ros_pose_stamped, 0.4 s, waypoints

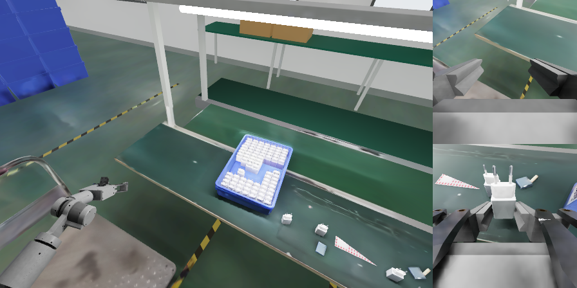R 267 -696 61, 68 -26 -69, -35 -94 0, 36. L 689 473 161, 74 -1 -67, -1 -100 0, 74. Base. Camera 105 -1 956, 74 1 -68, 1 -100 0
right_pose: {position: {x: 0.2672, y: -0.6960, z: 0.0612}, orientation: {x: 0.903, y: -0.165, z: 0.390, w: 0.070}}
right_gripper: {position: 0.0356}
left_pose: {position: {x: 0.6887, y: 0.4727, z: 0.1614}, orientation: {x: 0.914, y: -0.005, z: 0.405, w: 0.001}}
left_gripper: {position: 0.0742}
base: {forward: 0.0000, left: 0.0000, turn_left: 0.000}

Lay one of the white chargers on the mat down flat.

right_pose: {position: {x: 0.2570, y: -0.7007, z: 0.0606}, orientation: {x: 0.964, y: -0.207, z: 0.162, w: 0.037}}
right_gripper: {position: 0.0253}
left_pose: {position: {x: 0.6887, y: 0.4726, z: 0.1614}, orientation: {x: 0.914, y: -0.005, z: 0.405, w: 0.001}}
base: {forward: 0.0000, left: 0.0000, turn_left: -0.001}
